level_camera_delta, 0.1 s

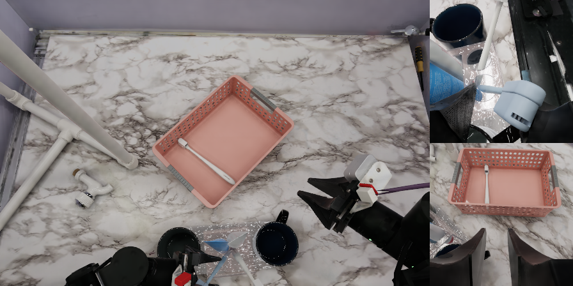R 169 532 108, -71 29 64, 67 0 74, 26. L -2 654 -42, 97 26 -6, -9 12 -99, 46. Camera 756, 0 94 34, 100 0 0

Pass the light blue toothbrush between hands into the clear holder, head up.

R500500500500500500501 L508480503504500493501
